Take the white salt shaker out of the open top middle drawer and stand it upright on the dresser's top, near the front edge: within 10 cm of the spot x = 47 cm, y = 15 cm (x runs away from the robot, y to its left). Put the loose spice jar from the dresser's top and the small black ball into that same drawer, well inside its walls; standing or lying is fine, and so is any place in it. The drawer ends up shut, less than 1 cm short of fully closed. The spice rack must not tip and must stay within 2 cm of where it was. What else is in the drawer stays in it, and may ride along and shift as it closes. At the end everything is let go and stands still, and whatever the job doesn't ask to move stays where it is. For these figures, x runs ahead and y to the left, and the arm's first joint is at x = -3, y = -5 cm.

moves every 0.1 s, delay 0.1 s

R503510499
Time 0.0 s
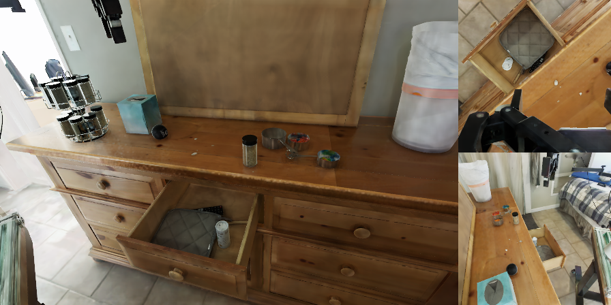C532 R443514374500600508447493585087e352446291

R507520498
R514541496500499499500
R521558494
R527574489500498498500
R530583485500498497500
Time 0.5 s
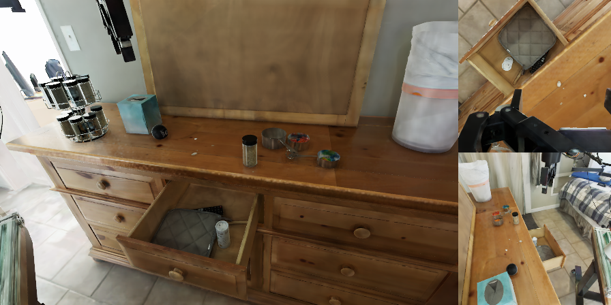C532 R447528374500600509447493585087e355446293

R531586481500497496500
R530586478500497496500
R530585477500496496481
R530584477500496496481
R530583477500496495484
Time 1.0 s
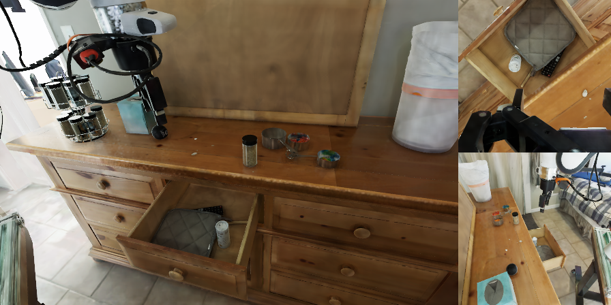C532 R457560367504599510445494584074e365446300

R531584478500496495494
R531585481500496495500
R532586484500496496500
R533587489500497497500
R535589493500497497500
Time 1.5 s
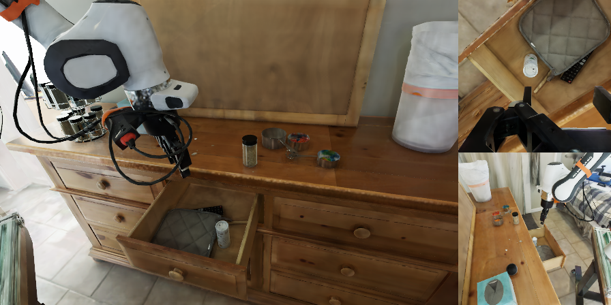C532 R466591360510599510442497581067e384451312

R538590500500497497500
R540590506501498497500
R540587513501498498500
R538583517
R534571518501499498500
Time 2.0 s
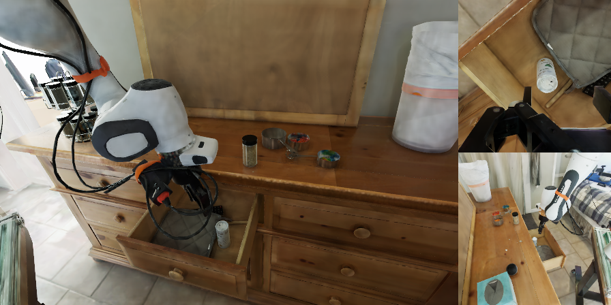C532 R475621359512599509440500580067e407465326

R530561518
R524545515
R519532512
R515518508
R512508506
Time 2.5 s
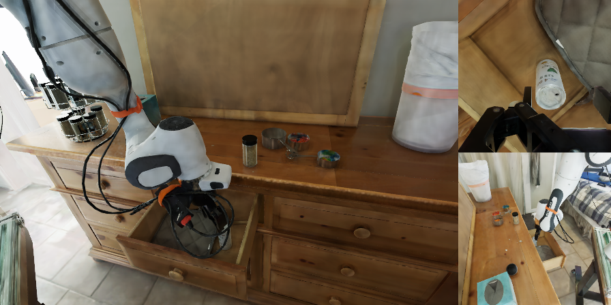C532 R481639363513599509439501579067e419480332

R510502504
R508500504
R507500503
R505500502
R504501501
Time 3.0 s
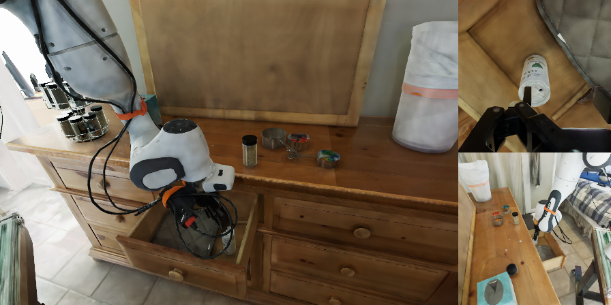C532 R483639364514599510440500580067e420482332

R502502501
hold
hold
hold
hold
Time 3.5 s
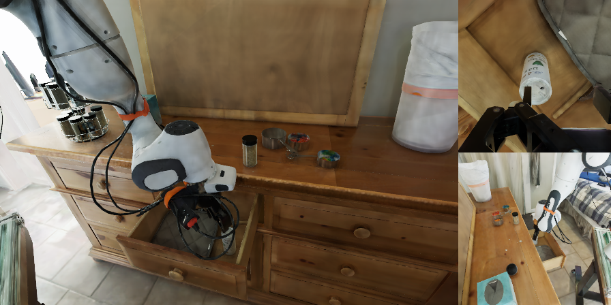C532 R483639364514598511439500580067e421483332

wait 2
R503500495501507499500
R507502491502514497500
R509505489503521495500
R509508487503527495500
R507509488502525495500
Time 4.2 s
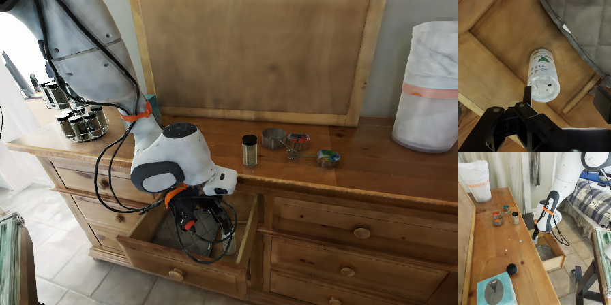C532 R487640362519597511452499588067e422484333

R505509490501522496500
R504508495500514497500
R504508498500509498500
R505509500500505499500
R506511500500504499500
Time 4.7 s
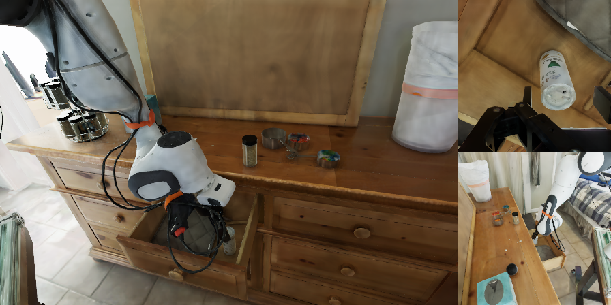C532 R488643360524597509467499594067e423488335

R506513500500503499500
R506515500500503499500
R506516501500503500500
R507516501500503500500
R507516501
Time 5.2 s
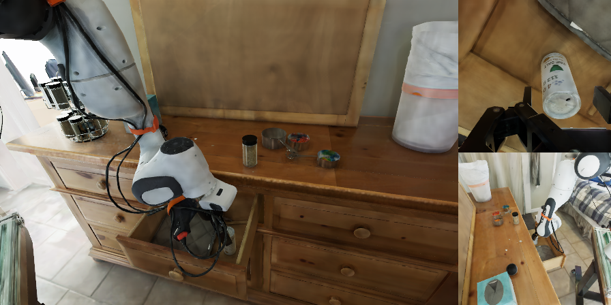C532 R489648360524597509467499595067e424492336

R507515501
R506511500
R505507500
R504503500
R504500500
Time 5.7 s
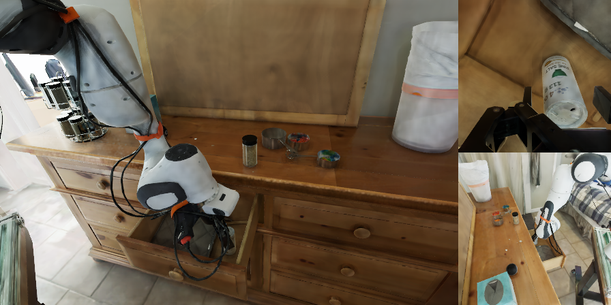C532 R490652360524597509468500595067e426495337

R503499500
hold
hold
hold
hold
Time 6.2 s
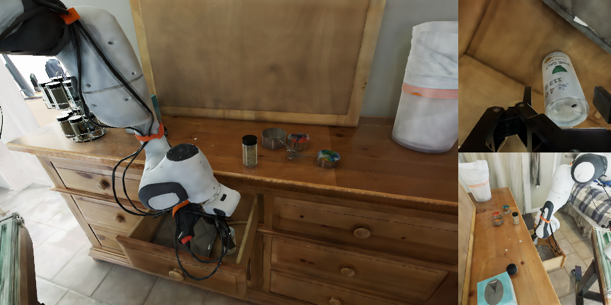C532 R491652360525597509470499595067e426496337

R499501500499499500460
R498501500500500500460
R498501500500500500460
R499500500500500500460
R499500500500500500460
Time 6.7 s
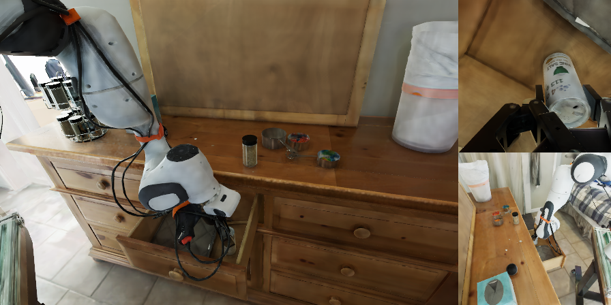C532 R491652360524597508470499595041e426496337

R499500500500500500460
R499500500500500500460
R497490497500500500460
R495480494
R485460487499500500490
R475441481497500500490
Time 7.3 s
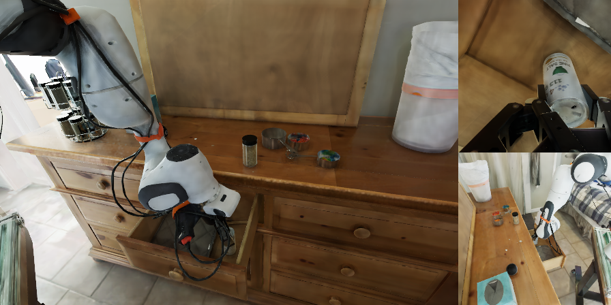C532 R491651359525597508470500595041e423492338

R463421483493500500490
R453407488490500499490
R446407500489500500490
R449424508493501501490
R449434511494502502490
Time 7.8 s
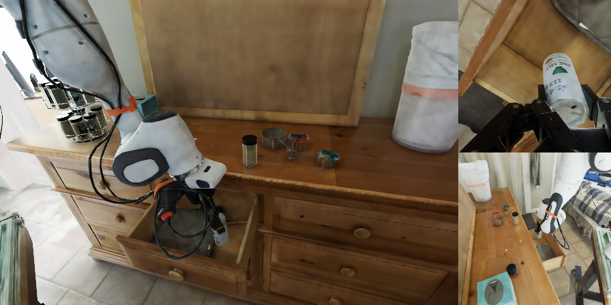C532 R481622358529596496468513594041e401474344

R459452504496503503490
R462450505495503503490
R468460505497502503490
R465453512497502502490
R467463510498501503490
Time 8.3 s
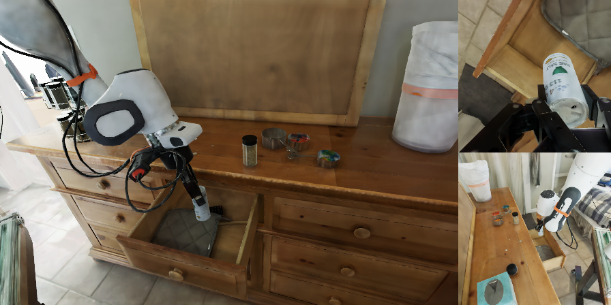C532 R472607362530595490470520593041e378463347

R460454520499501503490
R455450528500501504490
R460459524501501505490
R454458533505501506490
R452458538507501507490
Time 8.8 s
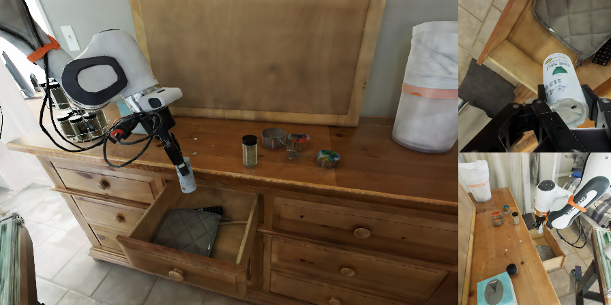C532 R463589373532594488470522593041e361456339

R447458549510501507490
R441462560512500508490
R440477567512500508490
R443489571512501508490
R452508564510501508490
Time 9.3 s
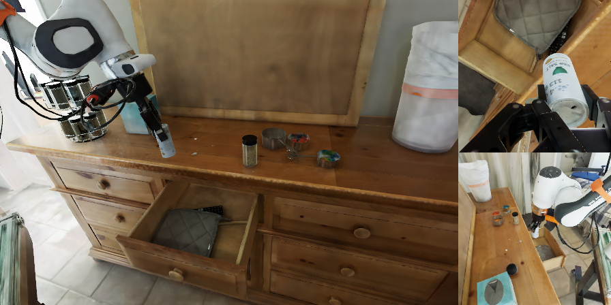C532 R445574395531595501469509595041e352452330

R460521556509501507490
R472530541506501507490
R483533529504501506490
R493528517503502504490
R498523511502501503490
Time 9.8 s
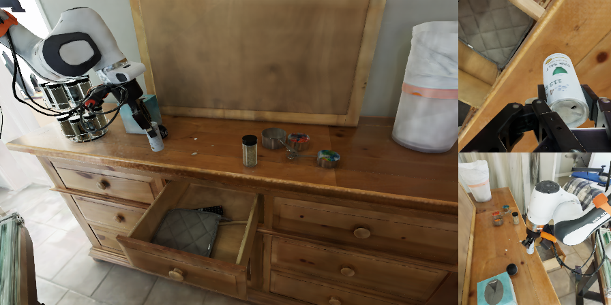C532 R434584410526596508470501595041e353454334

R500515507
R500509505
R501504505
R501501504
R500501504
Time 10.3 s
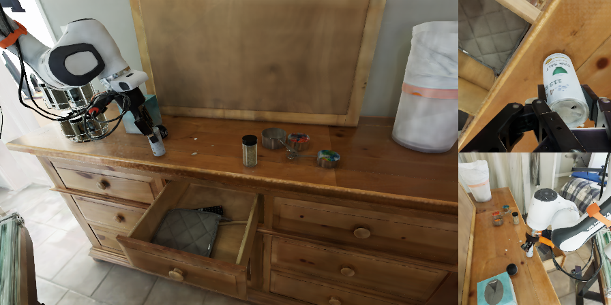C532 R434587411527596507471501596041e354456338

R500501504
R500501503
hold
hold
hold
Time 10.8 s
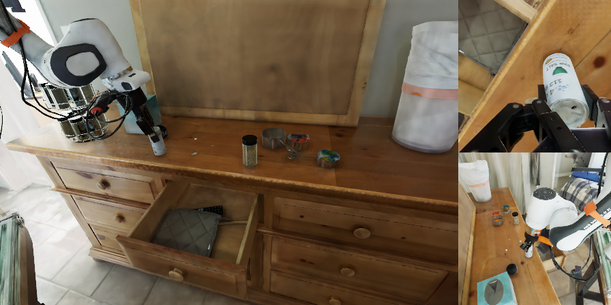C532 R434587412525596509470499595041e354456339

R498500500
hold
hold
hold
hold
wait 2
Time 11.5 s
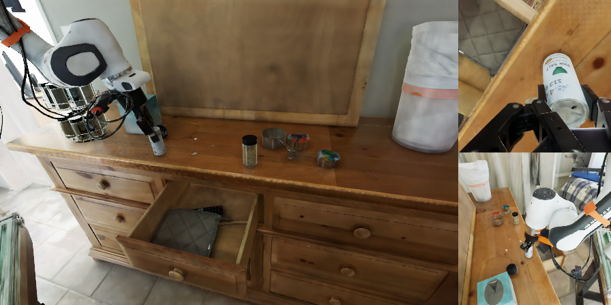C532 R434588412525597509469499595041e354456339

R500500499500500500539
R500499499500500500539
R500499499500500500539
R500499499500500500532
R500500499500500500523
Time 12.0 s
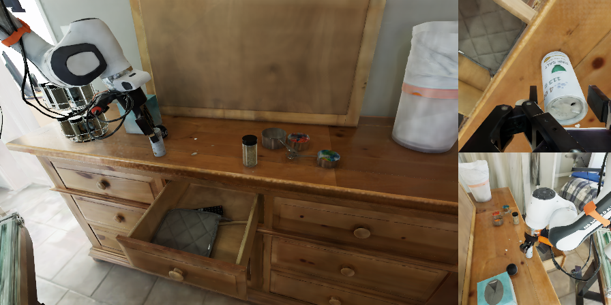C532 R434587412525597509469499595066e354456339

R500500498500500500514
hold
hold
hold
hold
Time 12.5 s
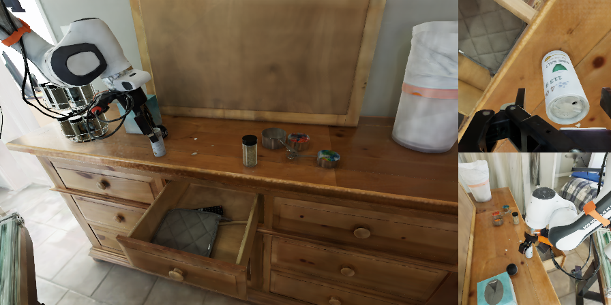C532 R434587412525597509470499595080e354456339

R498500499
R498500499
R498500499
R498501499
hold
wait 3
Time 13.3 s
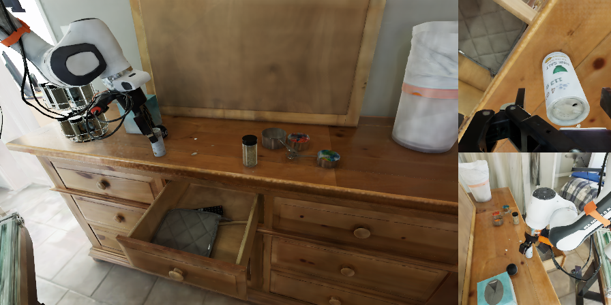C532 R434588412525597508470499595080e354455338

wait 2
R499489501
R498479501
R505461502499500500500
R512447503
R532440502497500502500
R549437500495499503500
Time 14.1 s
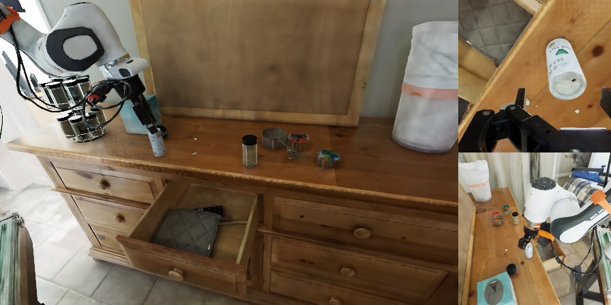C532 R437575411526596506467503594080e355453333

R566444494493498504500
R578451489492496504500
R585463483492495505500
R586473481493494506500
R585486481494494508500
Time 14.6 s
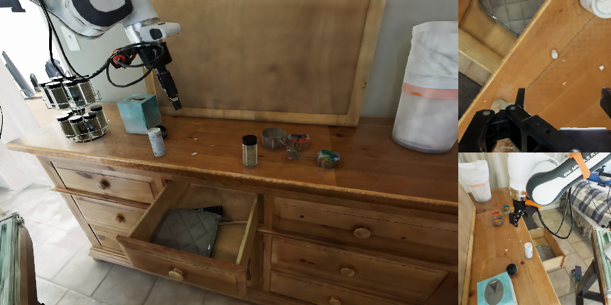C532 R465558403520598500464507593080e366453333

R585497481495494509500
R585512482496494510500
R585524483497493511500
R579538487499494511500
R573548490500494510500
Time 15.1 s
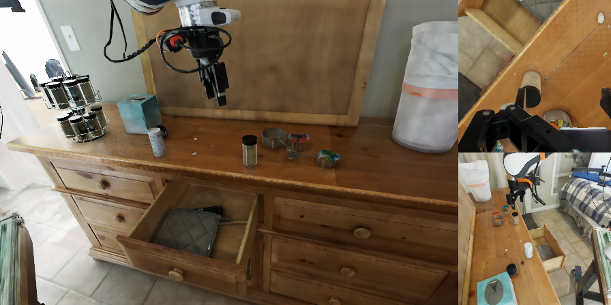C532 R494557391508600500458503591080e382461342

R557554497500495508500
R543555503500496506500
R527548510500497504500
R516539514500498503500
R509526515
